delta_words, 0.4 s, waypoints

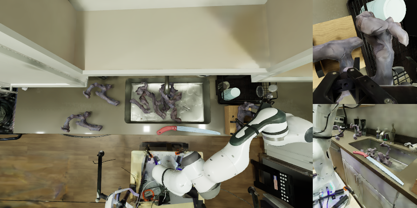R 578 901 63, -2 92 39, 25 -37 89, 71. Camera 1150, -6 99 10, 100 6 0

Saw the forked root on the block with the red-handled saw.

R left 1 up 6 near 2 tipaway 0 close 1
